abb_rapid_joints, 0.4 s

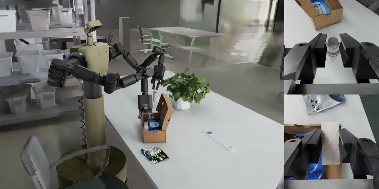R joints -22 104 34 -49 25 111 111, 491 -171 122, 18 -37 -91, -91 -42 -1, 23. L joints -119 -60 99 -111 -82 103 45, 407 297 225, 3 -70 -71, -100 -4 -1, 19. Camera 990 -1614 895, -32 88 -34, 94 34 0
T_ROB_R: MoveAbsJ [-21.9,103.9,33.6,-48.9,24.8,111.2,110.7], vmax, fine, tool0;
T_ROB_R: g_MoveTo 23.5;
T_ROB_L: MoveAbsJ [-119.0,-60.0,99.1,-110.7,-82.5,103.1,45.1], vmax, fine, tool0;
T_ROB_L: g_MoveTo 18.7;

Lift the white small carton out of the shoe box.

T_ROB_R: MoveAbsJ [-21.9,103.7,33.7,-48.9,25.0,111.2,110.6], vmax, fine, tool0;
T_ROB_R: g_MoveTo 12.4;
T_ROB_L: MoveAbsJ [-110.7,-50.5,82.6,-107.0,-87.2,104.7,50.4], vmax, fine, tool0;
T_ROB_L: g_MoveTo 0.0;
